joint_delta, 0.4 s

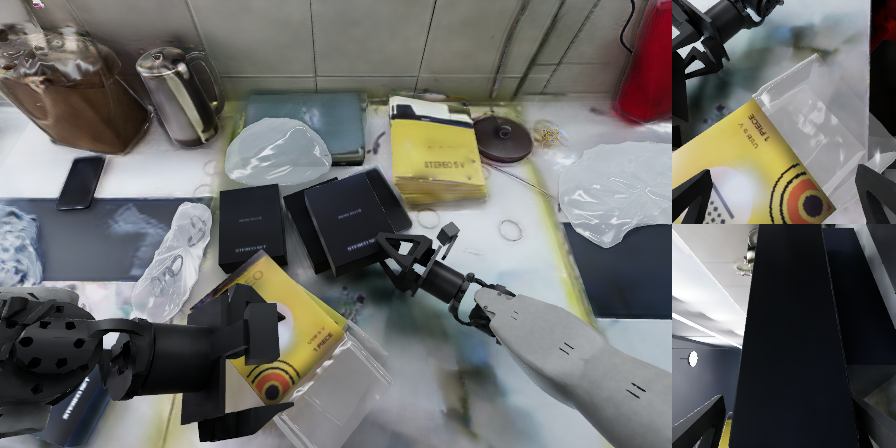R joints -19 -49 63 76 -122 -22 43, 521 -177 81, 55 84 1, 1 0 -100, 71. L joints 52 54 -93 -131 52 39 -1, 310 -34 236, 10 -67 -74, -99 -16 1, 89. Camera 254 -105 639, 49 2 -87, 1 -100 -1

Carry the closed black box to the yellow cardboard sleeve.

R512514476496513490490446 L500500500500500500500501
